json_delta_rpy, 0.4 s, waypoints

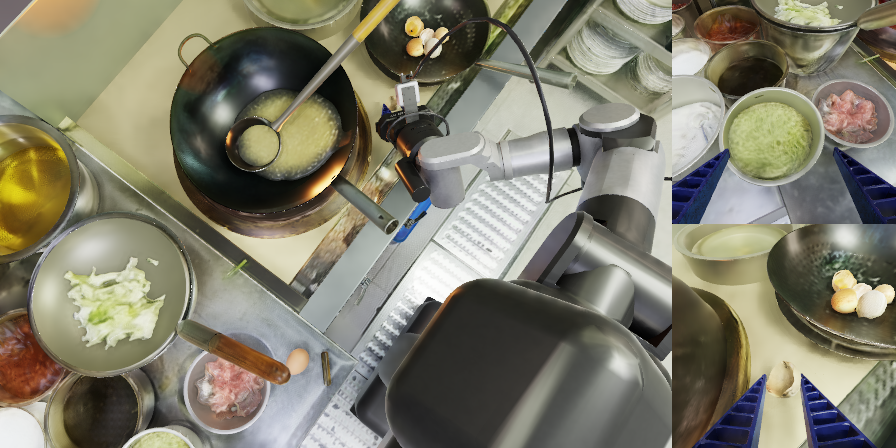R 390 -454 40, 67 -50 -54, -61 -79 -2, 35. L 246 418 174, 75 -31 -59, -38 -93 0, 103. Camera 212 4 981, 12 -17 -98, -80 -59 0

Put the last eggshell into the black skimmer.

{"right": {"position": {"x": -9.6, "y": 8.1, "z": 8.4}, "rotation": {"roll": 0.1, "pitch": -0.1, "yaw": 0.1}, "grip": 0.30}}
